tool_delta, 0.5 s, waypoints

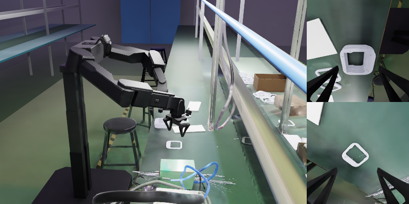R 122 724 1519, 0 100 0, 63 0 -77, 99. L 51 754 1787, 0 100 2, -100 0 9, 99. Camera 809, 0 34 94, 100 0 0

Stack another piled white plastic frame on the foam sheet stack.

R499499502501500500501 L342383499500507436501
